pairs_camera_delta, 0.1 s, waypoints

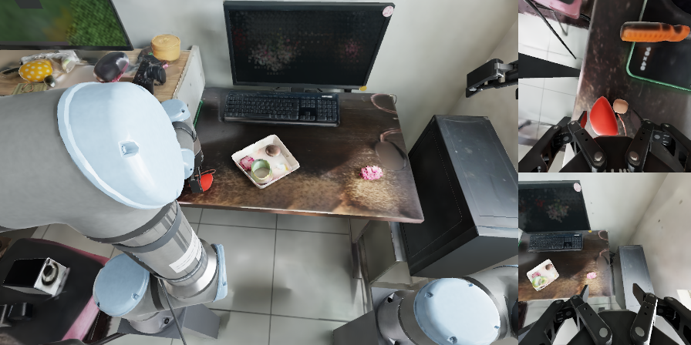R 455 -154 538, 9 12 99, 99 8 -10, 88. L -199 27 918, 3 56 83, -15 -81 56, 88. Camera 790, -4 -56 -83

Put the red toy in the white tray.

L: position x=+0 y=+1 z=+2 rotation rx=-0.1 ry=+0.1 rz=+0.1 grip=-55
